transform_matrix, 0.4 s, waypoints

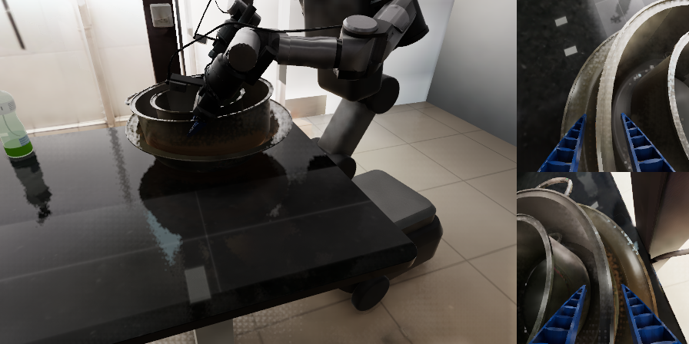R 404 -298 192, 62 0 -78, -39 -86 -31, 44. L 598 98 194, 45 -39 -80, -45 -87 17, 44. Camera 857 947 613, -41 -73 -54, -88 48 1
right matrix: 0.676 -0.394 0.623 0.404 -0.504 -0.864 0.001 -0.298 0.538 -0.315 -0.782 0.192; gripper: 0.044
left matrix: 0.770 -0.455 0.447 0.598 -0.289 -0.874 -0.391 0.098 0.568 0.172 -0.805 0.194; gripper: 0.044

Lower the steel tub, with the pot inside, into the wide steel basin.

right matrix: 0.671 -0.392 0.630 0.377 -0.503 -0.864 -0.002 -0.299 0.545 -0.316 -0.777 0.257; gripper: 0.045
left matrix: 0.769 -0.455 0.449 0.579 -0.289 -0.874 -0.392 0.116 0.571 0.171 -0.803 0.258; gripper: 0.046
